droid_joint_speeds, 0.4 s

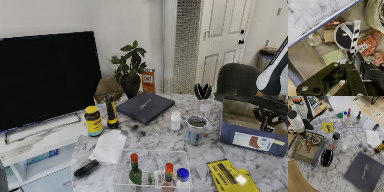R joints -14 19 -16 -148 20 166 51, 348 -246 89, -2 0 -100, 98 -19 -2, 11. Camera 280 603 606, 64 -62 -45, -71 -71 -3

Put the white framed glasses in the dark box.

[-0.07, 0.07, 0.08, 0.03, 0.03, 0.05, -0.02, 0.96]
